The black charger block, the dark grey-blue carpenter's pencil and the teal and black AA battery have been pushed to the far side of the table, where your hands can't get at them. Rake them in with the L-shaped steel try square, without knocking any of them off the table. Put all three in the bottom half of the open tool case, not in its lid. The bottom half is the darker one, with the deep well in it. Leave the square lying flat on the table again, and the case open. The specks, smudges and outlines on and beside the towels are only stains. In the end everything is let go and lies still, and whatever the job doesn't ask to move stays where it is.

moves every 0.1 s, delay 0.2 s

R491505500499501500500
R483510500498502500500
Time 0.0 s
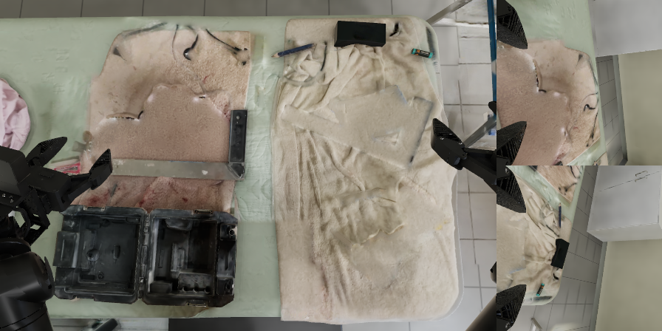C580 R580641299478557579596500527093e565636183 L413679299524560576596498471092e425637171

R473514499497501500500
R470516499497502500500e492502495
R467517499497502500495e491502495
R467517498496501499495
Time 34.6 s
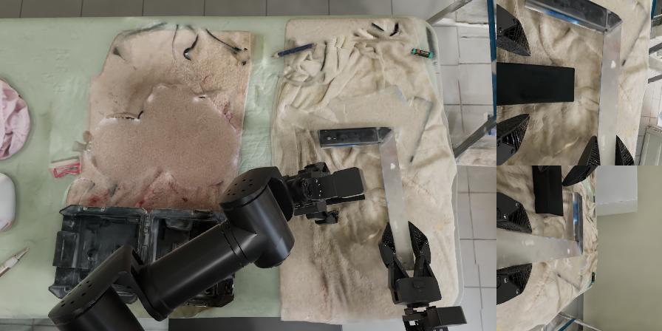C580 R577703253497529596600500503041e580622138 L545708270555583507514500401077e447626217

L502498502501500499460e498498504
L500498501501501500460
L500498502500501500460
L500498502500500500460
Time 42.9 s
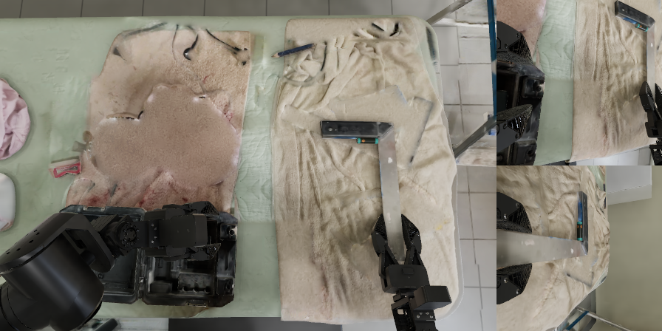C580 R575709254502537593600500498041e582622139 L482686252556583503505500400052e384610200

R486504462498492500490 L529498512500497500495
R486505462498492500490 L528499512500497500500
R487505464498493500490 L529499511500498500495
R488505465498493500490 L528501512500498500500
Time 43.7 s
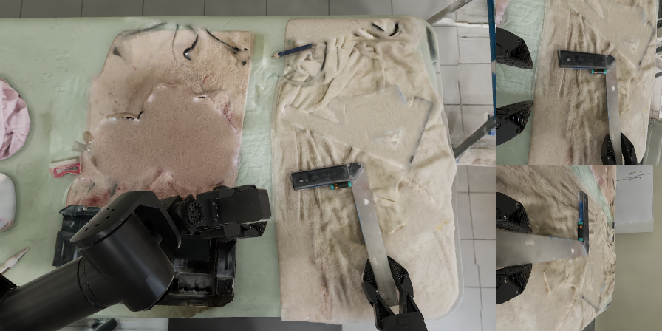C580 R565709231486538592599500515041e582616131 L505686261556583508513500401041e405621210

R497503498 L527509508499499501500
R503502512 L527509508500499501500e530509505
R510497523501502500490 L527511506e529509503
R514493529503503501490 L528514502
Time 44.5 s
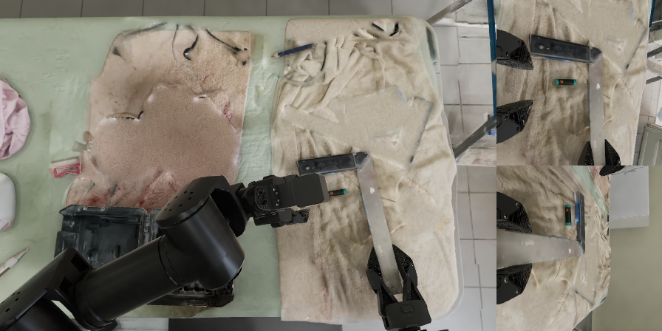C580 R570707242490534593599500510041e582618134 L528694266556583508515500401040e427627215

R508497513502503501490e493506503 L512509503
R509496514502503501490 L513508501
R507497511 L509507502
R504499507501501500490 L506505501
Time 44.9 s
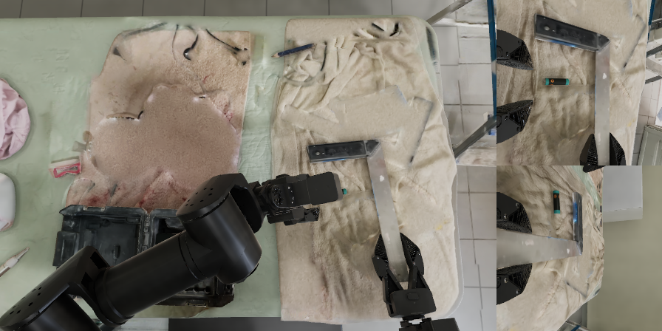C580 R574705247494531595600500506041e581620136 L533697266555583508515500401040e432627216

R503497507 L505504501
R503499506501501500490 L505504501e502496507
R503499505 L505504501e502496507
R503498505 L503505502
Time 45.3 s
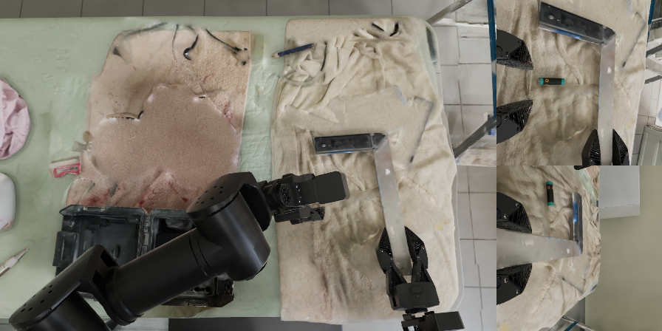C580 R576704250495530595600500505041e581621137 L536698267556583508515499401040e435627216

R503499505501501500490 L505505501
R502497506 L506504500
R501499503 L503503500
hold
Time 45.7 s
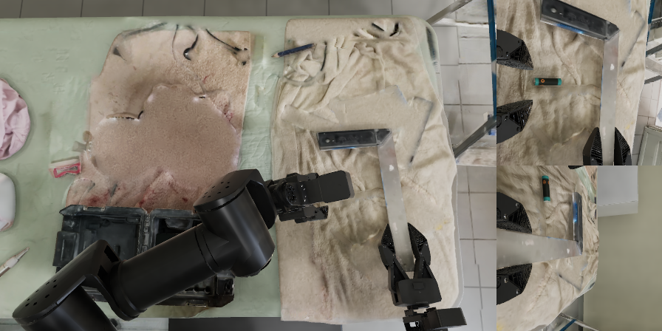C580 R577704252496529596600500504041e581622138 L537700267555583508515500401040e436626218

Le498497504
Le498497504
L498501501
hold
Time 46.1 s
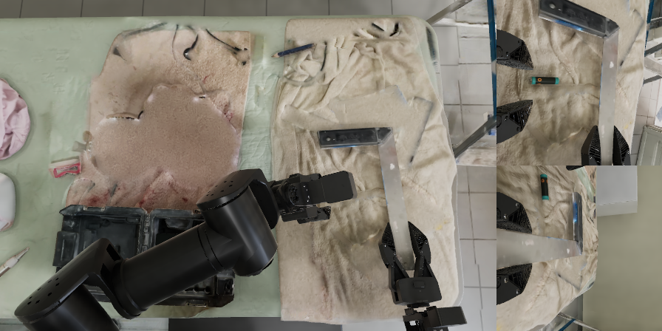C580 R577704252496529596600499504041e581622138 L538700267556583508515500401040e437626218

hold
hold
hold
hold
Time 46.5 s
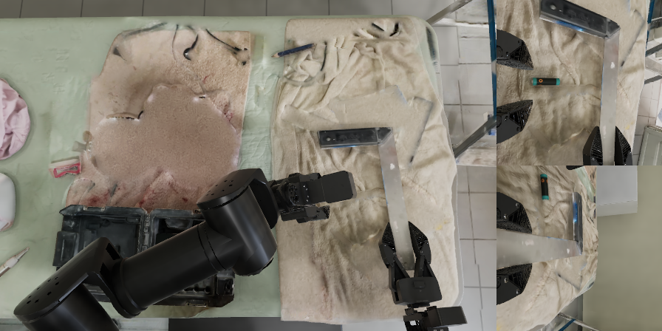C580 R577704252496529596600499504041e581622138 L538700267555583508515500401040e437625219

hold
L505507503
L511514506
L514516505
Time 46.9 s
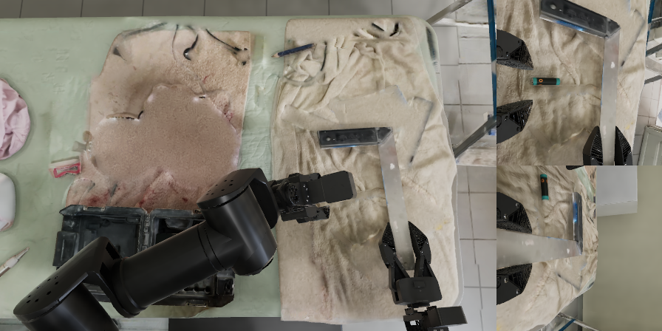C580 R577704253496529596600499504041e581622138 L538701268555583508515500401040e438625219

L513516504
L512515503
L511514503
L511512502
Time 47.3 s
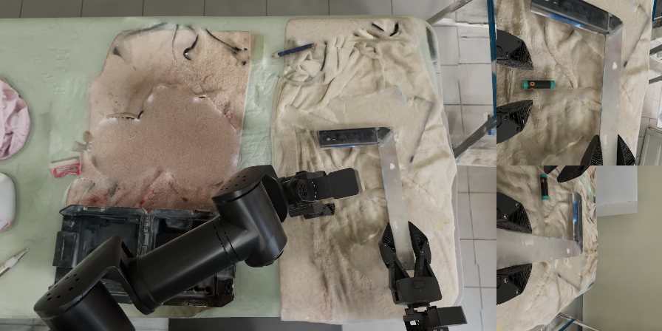C580 R577704253496529596600500504041e581622138 L543708270555583508515500401040e444625219

L509512502e511495505
L506507501500499500460e505495505
L502502501501500500460
L502500499500500500471
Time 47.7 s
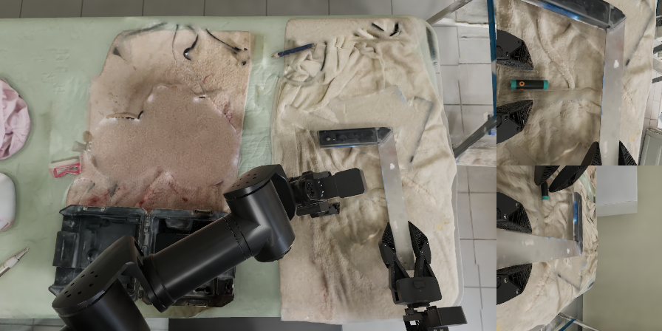C580 R577704253496529596600500504041e581622138 L546712271555583509516500401029e449624220

L501500498500500500488
L500500498500500500488
L500500498500500500488
L500491499
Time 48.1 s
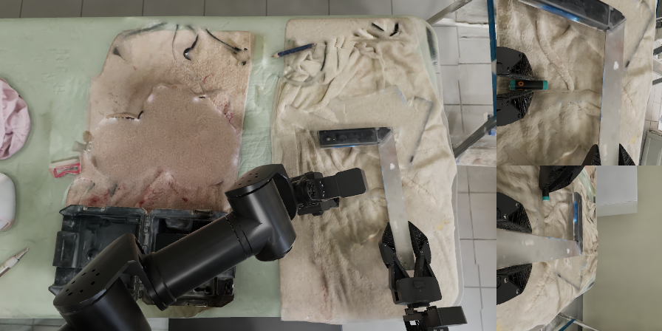C580 R577704253496529596600500504041e580622138 L546712270555583509516500401014e449623221

L499481499
L499470501
L499465503
L500470503
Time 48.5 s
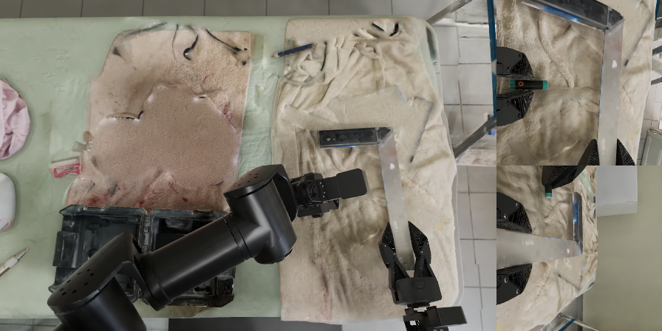C580 R577704253496529596600500504041e580622138 L545707269554584509516500401014e446623221

L501475502
L500486501e494495507
L501493502e496495506
L500498503
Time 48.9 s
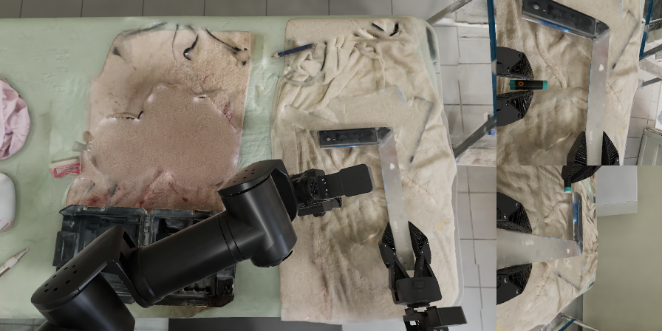C580 R577704253496529596600500504041e580622138 L545698269555583508516499401014e443622223

L501498501
hold
L501499501
hold
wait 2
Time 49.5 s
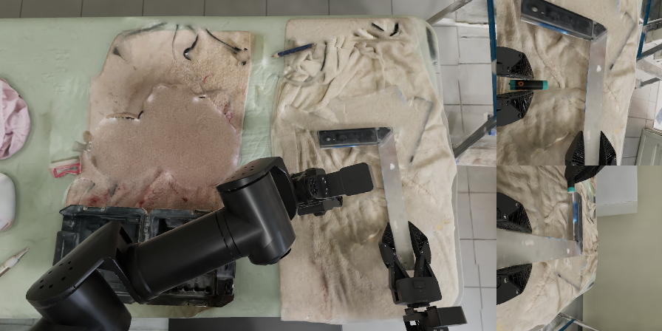C580 R577704253496529596600500504041e581622138 L545697270555583509516500401014e442621224

R498495509 L493495495
R496491518 L485491490500501500490
R496484527 L477489486500502500490
R496482532 L474488485500502499490
R495480535 L473488484499502499490
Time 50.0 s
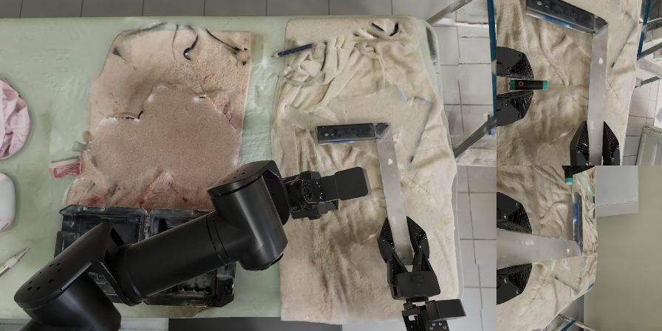C580 R576702258496530595600500504041e582622139 L539694267555583509514501401014e436622223

R495480535 L473488483499502500490
R495482535 L473489483500503500490
R495483535501499500490e500506513 L472491482
R494486535500498500490e500507515 L470495482500502500490
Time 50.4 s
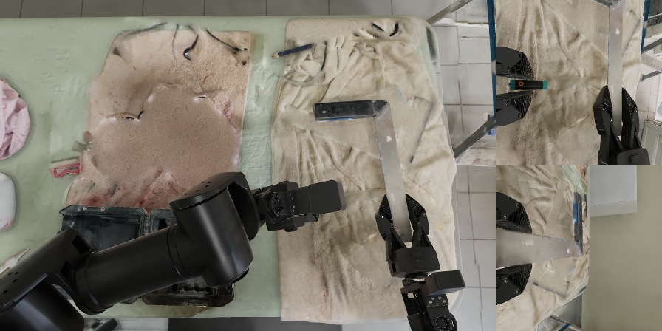C580 R574696271496530595600500504041e584623143 L528689261556583506511500401014e423622221

R494486536500497500490 L471496482500502500490
R494488537500496499490 L471498482499502500490
R494490538499496499490 L471500481499502500490
R493493538498495499490 L470501482500502500490
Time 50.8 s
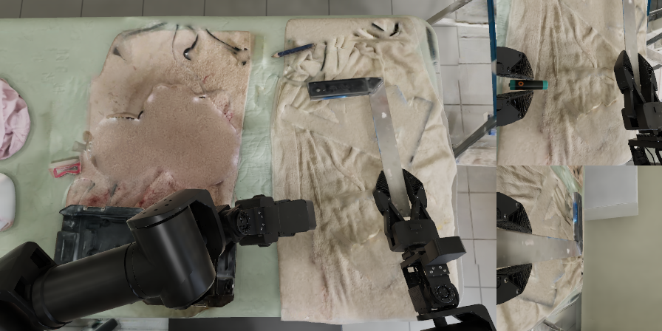C580 R572692284493532594600500508041e585625151 L516687254556583505508500400014e410620217

R493493538499494499490 L470501481500503500490
R494495538499494499490e499507530 L470502481
R495497537498494499490e498506531 L470503481499502500490
R495495537498494499490 L470502481499503500490
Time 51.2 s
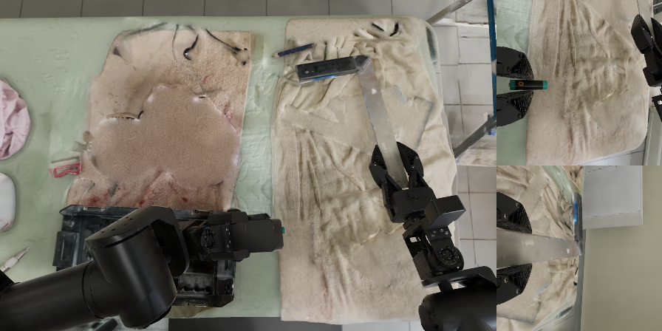C580 R569692298485536592599499517041e587627162 L504688247556583503505501400014e397616211

R496495538498494499490 L469502482
R495496538498494499490 L469502481500502501490
R495496538498495499490 L470502481
R495496538498495499490 L470502481500502501490
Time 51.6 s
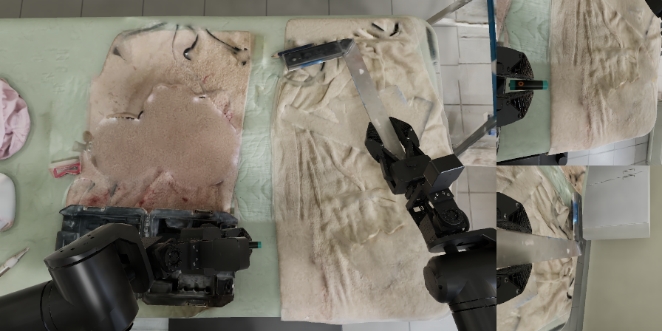C580 R567692312477541588597500526041e587629175 L492688240556583501501500400014e386609204

R495496537498494498490 L469502481500503500490
R495497537498494498490 L469502481
R495496535498495499490e488495540 L470504482499502501490e482480481
R497496524499497500490 L481502488
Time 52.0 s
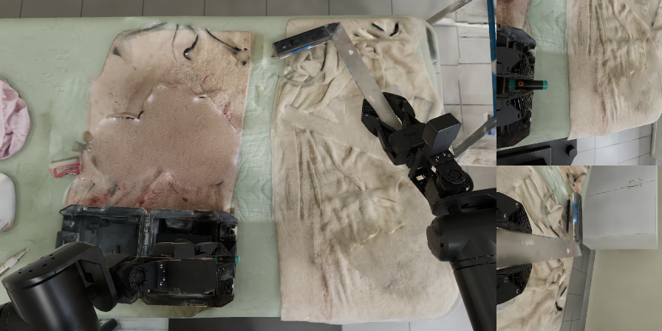C580 R565692326470545584594500534041e586628190 L480688233557582500498501400014e377601198

R499496517500498500490 L485501491
R501499513 L486500491500501500490
R499498512499499499490 L484502491
R499498511 L487501492500501501490
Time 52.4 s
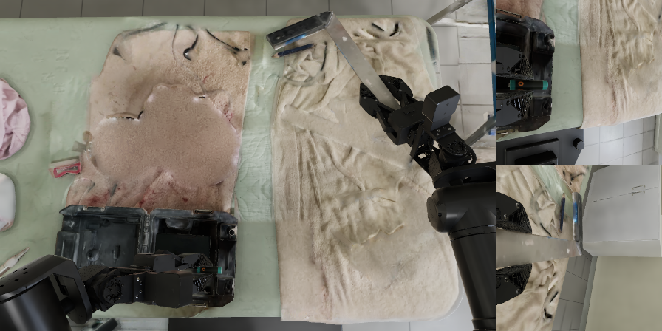C580 R564691333467546582593500538041e583626200 L473689229556583498497500400014e372595193

R500498508500499500490 L491501494
R500498504 L494501495
R501499502 L494501496
R501499502 L494501496500501500490
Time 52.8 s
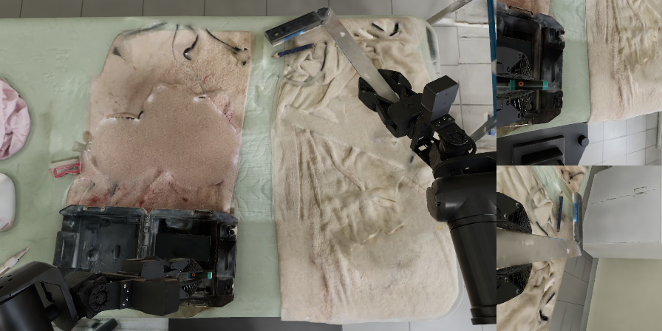C580 R563691336465547581592501539041e582625203 L469689227556583498496500400014e370591191

R500498502 L494501496
R500498502 L493502495
R500498501 L492502496
L495502498
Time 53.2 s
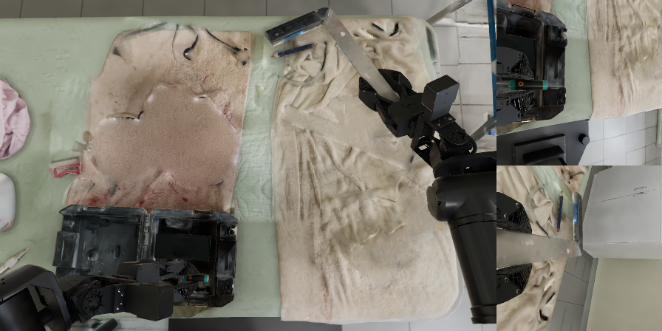C580 R563691336466547581592500539041e582625203 L467689226556583497495500400014e369589190

L497502499
L498501499
hold
hold
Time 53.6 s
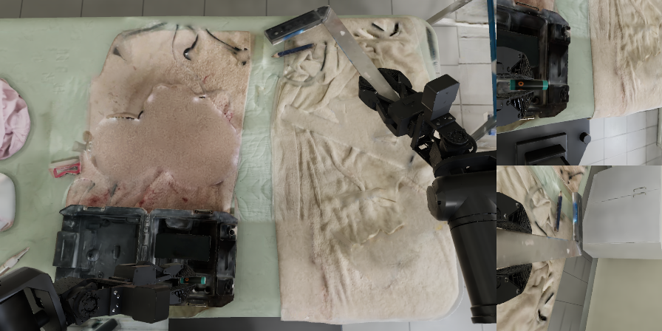C580 R563691336465547581592500539041e582625203 L466689225556583497495500400014e368588190

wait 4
R500509500497500498490 L500509500
R500517500495500497490 L499518499
R499520501495500498490 L500521497
R498521501494500498490 L500519498
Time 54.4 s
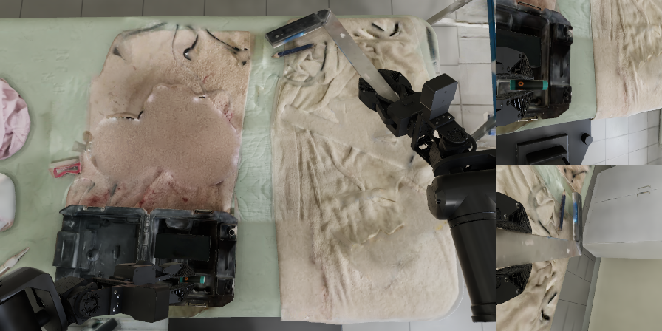C580 R564694336467551580592499539041e581624205 L465692225556583498495501400014e369590190

R498522500493500497490 L501517499
R499525497493500497490 L501516499
R499526497493499497490 L501515499
R499527497492499497490 L501514499
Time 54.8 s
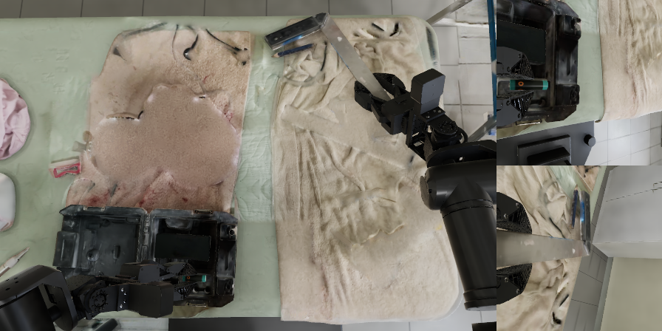C580 R563702337469557576592500538041e578623211 L465700225556583498495501400014e370594190

R501520493494500498490 L501508499500501500514
R502514489496500499490 L501502499499501500510
R508511479497500499490 L501485500499500500507
R512509471 L501470501
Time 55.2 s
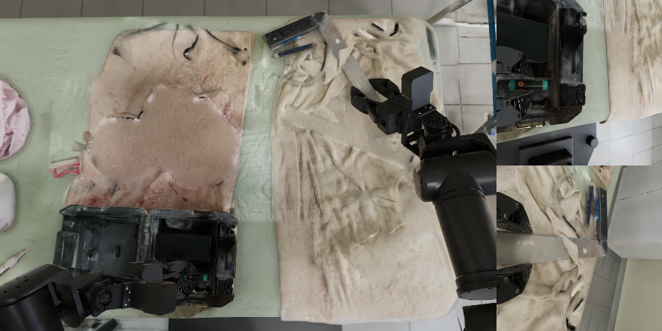C580 R563708336470563572592500539041e577622214 L465703224556583497494500400021e371595190

R510508475 L502471502
R510507473 L505476505
R513505468 L509475508500499500500
R516505464 L512473511
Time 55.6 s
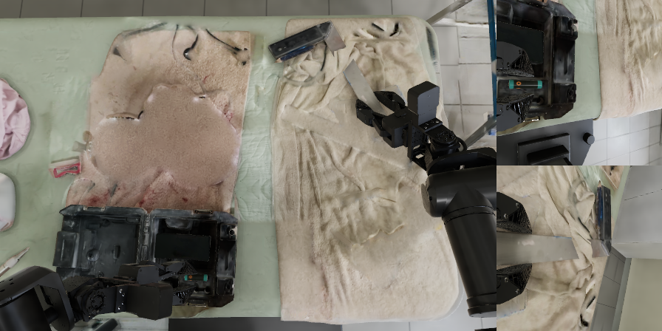C580 R567709327470564571592500539041e582624204 L465693225555583496495499400022e369591190

R515505464 L515482513501499499500
R515505463498500500490 L517491516501498499500
R516504464 L519495515
R515504464e510501466 L519496516500498499506
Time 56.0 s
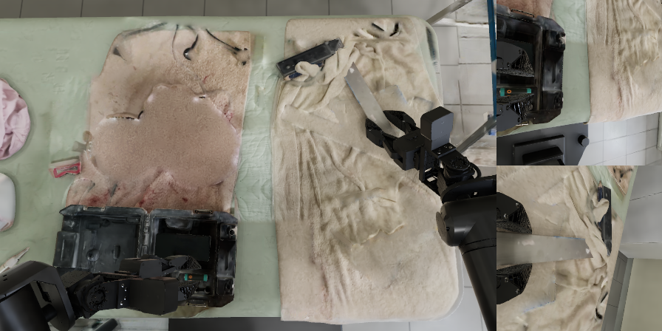C580 R573709313470565570592500539041e589626191 L470687229555583498497500400022e370592193

R514505463e508501465 L518497516500497500506
R513505463499501500490 L518497517e513521507
R510504462498501499490 L519497517500498499500e514521507
R508504461498502499490 L519498516500497499500
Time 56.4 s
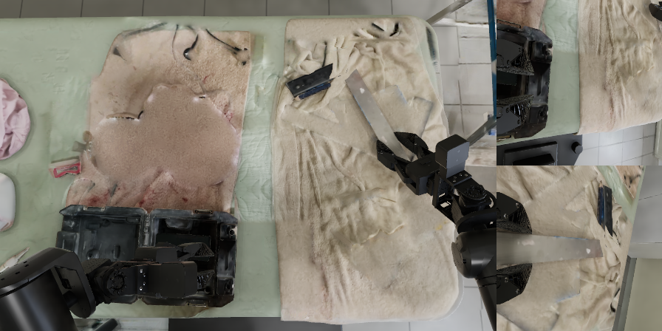C580 R578710300471565570592500539041e593625178 L477686235555583500500500400027e375599196

R506504462 L517498515
R504504461499503500490 L518497516500498499500
R502504460499504500490 L518498516500497500500
R499504460498503501490 L518497516
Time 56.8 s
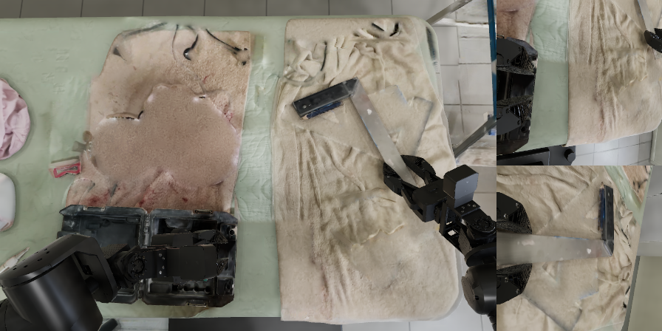C580 R580709286474566571593499536041e596622165 L484686241556583502503500400028e381606200

R497504461498503501490 L518497516500498499506
R496503462499504500490e491495466 L517498515500498499506
R494504461499504500490e488495465 L518498515500498500506
R494504461498504500490 L518498516500497500500
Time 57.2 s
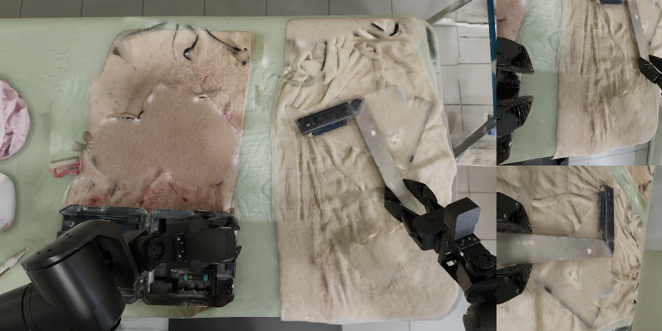C580 R579710271477566572595499531041e596619152 L491685247556583504507500400032e388611205

R495503461498504500490 L519498515
R494503461499504500490 L518499515500498499500
R493504460499504500490 L518500514
R493504460498504500490 L518501514500498500500
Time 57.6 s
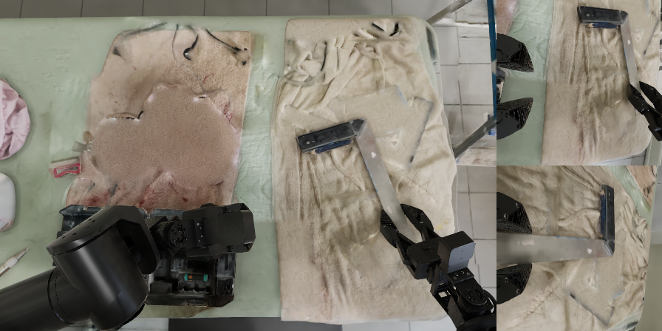C580 R576710257481566573597499526041e591616139 L498685253556583506510500400035e395616209

R494504461498504500490e484489471 L519501513500498500505
R494504461499504500490e482488471 L520501513500498500505
R494504462499505501490 L520503512
R495503464498504500490 L520503511500499500500
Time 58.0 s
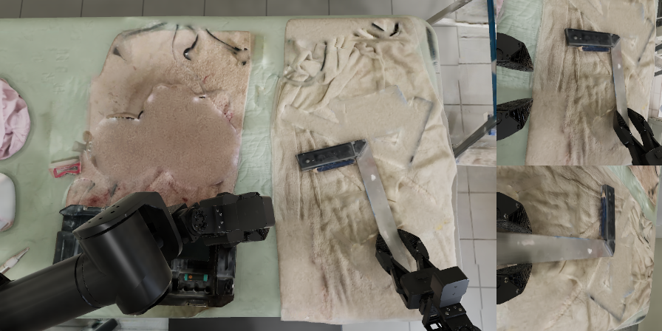C580 R573710243485566573598499520041e587611129 L506686258555583507513500401038e403619213

R496503470498502500490 L519505510
R497503476 L520505510500499500500
R499503479 L520506509e523508504
R500503480 L521507507e522508503
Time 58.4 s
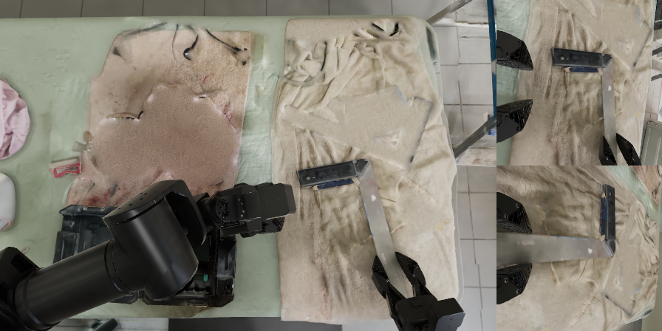C580 R571710233488567574599500516041e583607122 L514688262555583508514500401039e411621216

R504503495e495500497 L521509504499499500500
R507503511499501500490e497508505 L520509504
R511501525500503500490 L520509504
R513499531501503500490 L520510504
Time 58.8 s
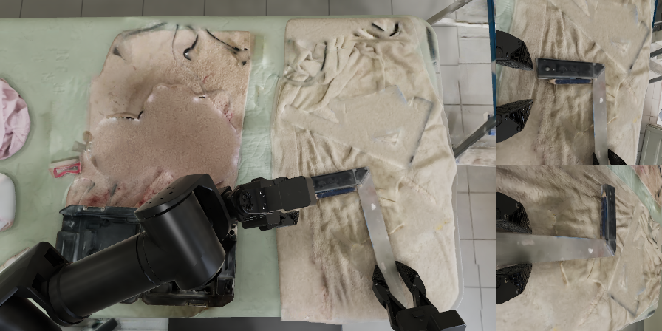C580 R572710231488568573599500516041e582606121 L522691265555583509515500401039e420623218

R515499533502504500490 L520510504
R515500529502504500490 L519509503
R510500519 L512505502
R508501515501502500490 L510504502
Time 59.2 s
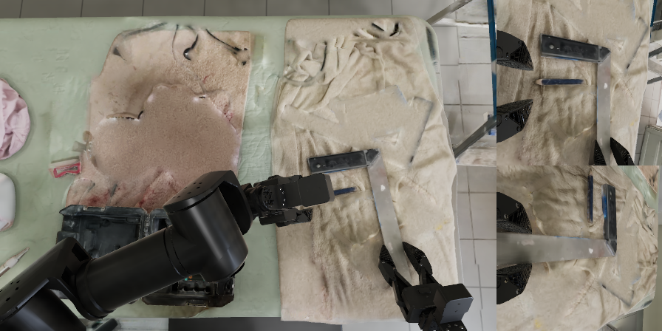C580 R577710243492566574599500511041e582612126 L529695266555583509515500401039e427624219

R508502514500503500490 L510505503
R508502514 L511505501
R507502512501502500490 L508504501
R506502508 L506502502
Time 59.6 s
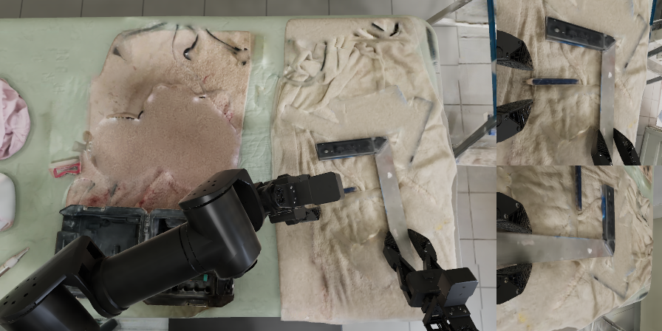C580 R580710249494566575600500508041e582615130 L533698266555583508515500401039e431625219

R504501506 L506501502
R504501505500501501490 L506501502
R504501505 L506502501e503496506
R503502505500501500490 L506502501e502496506
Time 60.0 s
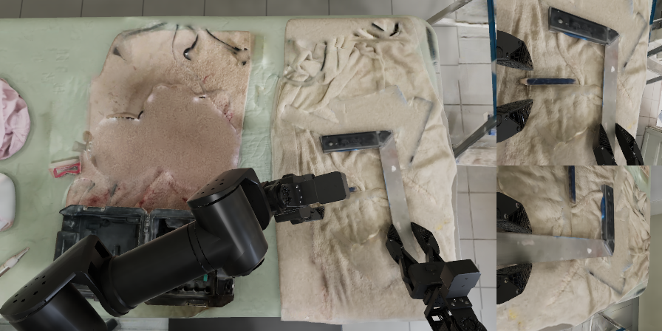C580 R582710252495565576600500507041e582617132 L535699267555583508515500401039e433624220

R503502506 L505502502
R503502505500502500490 L506502501
R502502502 L504501500
L502500500
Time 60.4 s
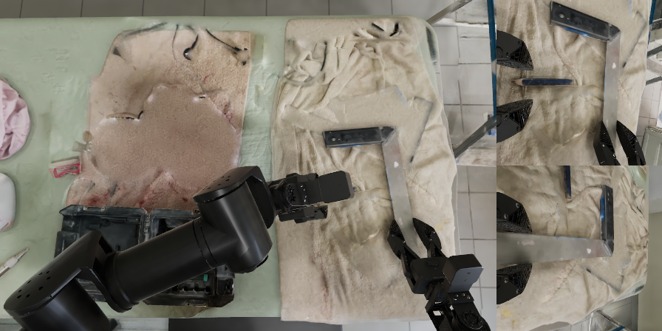C580 R583710254496564576600499506041e582618133 L537700267555583509515500401039e435624221

R500502499
R500502499
L502499500
L502499500
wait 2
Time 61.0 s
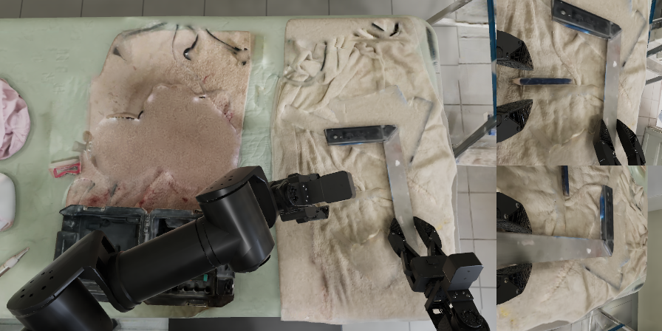C580 R584710255496564577600500505041e582618134 L538700267555583508515500401039e436624221

hold
R500501499499500500522 L504507503
R500501499499500500522 L507514505500499500500
R500499501500499500519 L508517504
R500498501501499500509 L509517503
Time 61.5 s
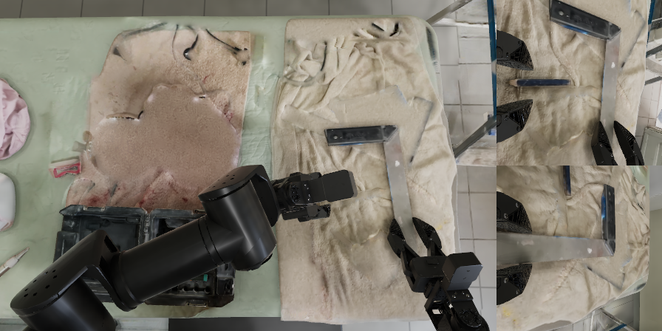C580 R584711254497565576600500505053e582618134 L539703269555583509516500401039e438624221

L509517502
L508515502
L507513501
L507512501
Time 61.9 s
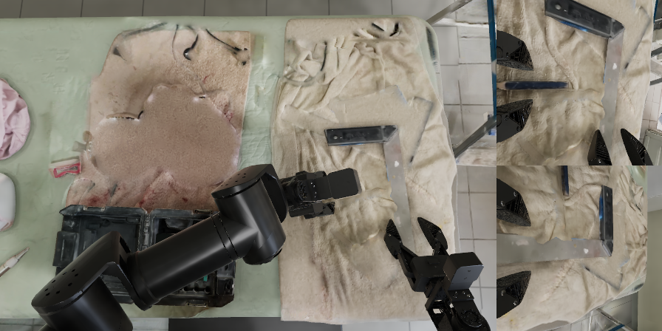C580 R584710255496564576600500505062e582618134 L543709270555583509516500401039e443624221

L504507500500500500461e505496504
L501502500500500500461e500497504
L498501501500500500472
L498501500500500500489
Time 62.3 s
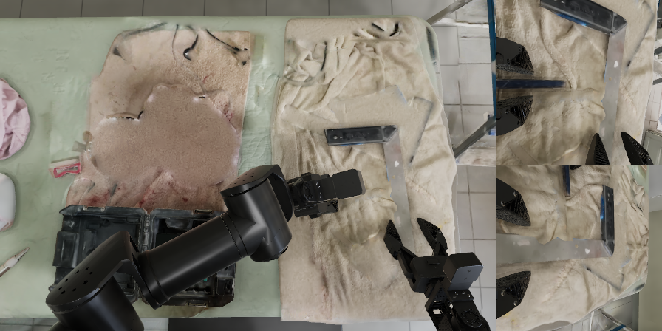C580 R584711254496565576600500505062e582618134 L545712270555583509516500401012e447623221

L498501500500500500489
L498501500500500500489
R500492500 L498492499
R500484500 L497483499
R501475500 L500471500
